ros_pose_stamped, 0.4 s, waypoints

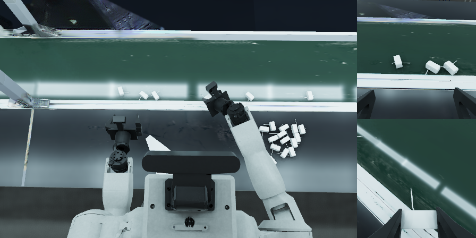R 565 -79 59, 58 49 -65, 64 -77 -1, 38. L 443 254 129, 93 2 -36, 3 -100 2, 90. Camera 43 16 1327, 31 2 -95, 3 -100 -1
right_pose: {position: {x: 0.5647, y: -0.0787, z: 0.0591}, orientation: {x: -0.853, y: -0.308, z: -0.395, w: 0.146}}
right_gripper: {position: 0.0381}
left_pose: {position: {x: 0.4433, y: 0.2535, z: 0.1290}, orientation: {x: -0.823, y: -0.018, z: -0.567, w: 0.001}}
left_gripper: {position: 0.0896}

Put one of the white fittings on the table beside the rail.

right_pose: {position: {x: 0.5005, y: -0.0320, z: 0.0747}, orientation: {x: -0.762, y: -0.492, z: -0.356, w: 0.224}}
right_gripper: {position: 0.0000}
left_pose: {position: {x: 0.4434, y: 0.2515, z: 0.1280}, orientation: {x: -0.823, y: -0.018, z: -0.567, w: 0.001}}
left_gripper: {position: 0.0895}
